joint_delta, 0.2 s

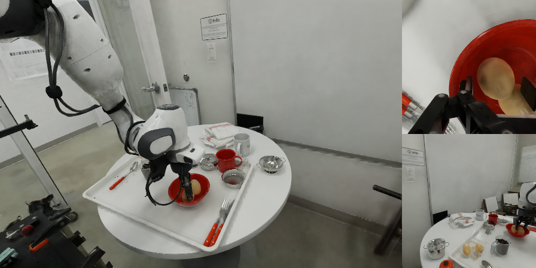R joints -16 40 1 -122 -1 163 26, 531 -143 62, 0 0 -100, 65 76 0, 59. Camera 139 -559 585, 70 55 -46, 56 -82 -14

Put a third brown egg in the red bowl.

R501432502460503472502499
